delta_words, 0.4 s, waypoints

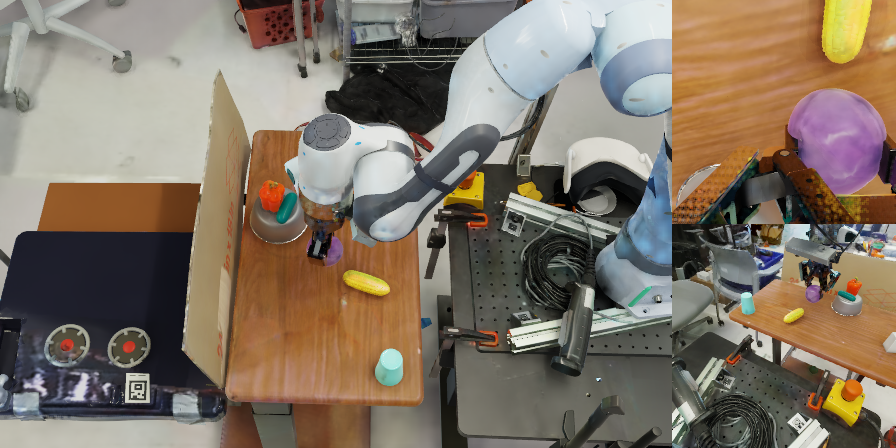R -20 1172 667, -2 100 0, -25 -1 -97, 48. Camera 1250, 0 85 52, 100 0 0

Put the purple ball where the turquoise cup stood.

R left 53 down 11 near 96 tipaway 1 ccw 6 tipright 1 close 40
